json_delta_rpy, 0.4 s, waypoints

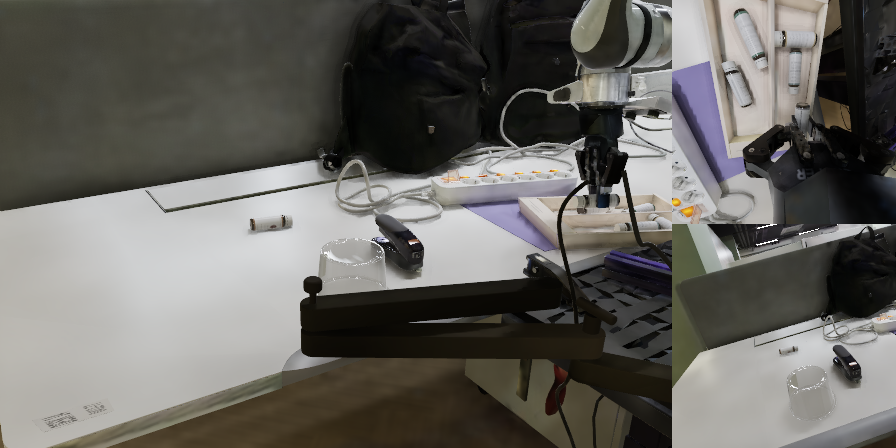R 310 -74 73, -22 9 -97, -89 39 24, 23. Camera -370 870 471, 79 -47 -38, -51 -86 0

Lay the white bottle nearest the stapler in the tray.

{"arm": {"position": {"x": -0.4, "y": 1.6, "z": -28.5}, "rotation": {"roll": 0.4, "pitch": 0.3, "yaw": -0.5}, "grip": 0.00}}
